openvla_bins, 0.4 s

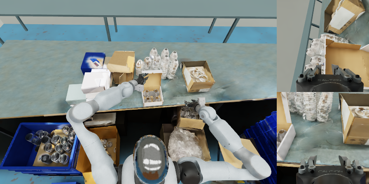R 411 71 1260, -10 -24 97, 99 -13 7, 60. L 76 -135 1239, 54 -41 73, 5 89 46, 28. Camera 1227, -1 -56 -83

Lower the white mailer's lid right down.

128 128 128 128 128 128 148 129 127 128 128 127 129 68
